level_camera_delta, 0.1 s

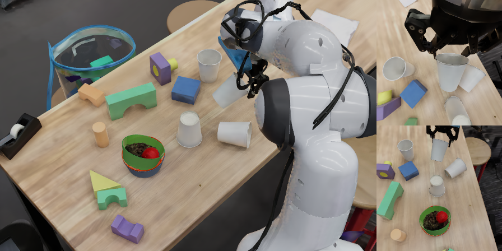R 167 1017 971, -17 99 -3, 38 3 -93, 77. Camera 1130, 0 78 63, 100 0 0

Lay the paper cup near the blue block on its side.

R529528522494501513499
